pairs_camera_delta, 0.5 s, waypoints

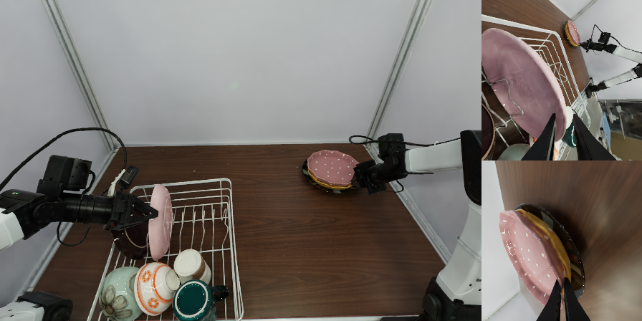R 392 74 855, -22 28 94, 30 93 -20, 5. L -211 127 580, 82 21 53, 57 -38 -73, 23. Camera 657, -1 -77 -63

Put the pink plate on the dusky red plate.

R: position x=+0 y=+0 z=+0 grip=-5 | L: position x=+1 y=-4 z=+2 rotation rx=+0.9 ry=-0.8 rz=-0.3 grip=-1
